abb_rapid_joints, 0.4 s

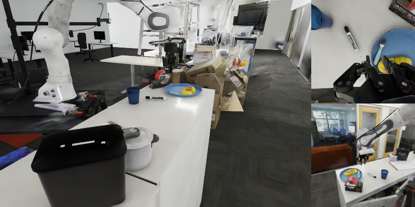R joints -2 23 3 -105 -3 126 36, 628 4 153, -5 -2 -100, 57 82 -4, 34. Camera 496 -1098 409, 5 92 -38, 100 -5 0
MoveAbsJ [-1.8,22.7,2.8,-105.0,-3.0,125.9,35.8], vmax, fine, tool0;
g_MoveTo 34.3;

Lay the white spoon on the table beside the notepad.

MoveAbsJ [-1.1,28.1,2.9,-99.7,-2.1,128.1,39.4], vmax, fine, tool0;
g_MoveTo 33.6;
